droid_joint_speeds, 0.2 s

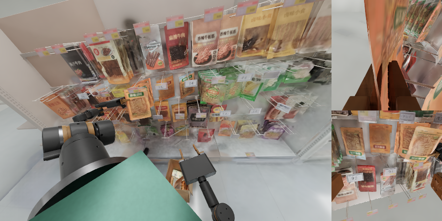R joints 111 -126 43 59 76 -9 -92, 378 270 800, 45 89 5, -89 45 -1, 72. L joints -72 -27 73 -33 7 -113 96, 346 804 930, 69 -72 10, 70 62 -36, 4. Base. Head 49 43. Camera 126 40 1356, 45 64 -62, 73 -66 -16

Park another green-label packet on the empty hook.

[0.00, 0.00, 0.00, 0.00, 0.00, 0.00, 0.00, 0.00, -0.06, 0.02, 0.08, 0.05, -0.02, 0.00, -0.02, 0.98, 0.000, 0.000, 0.00, 0.00, 0.00]
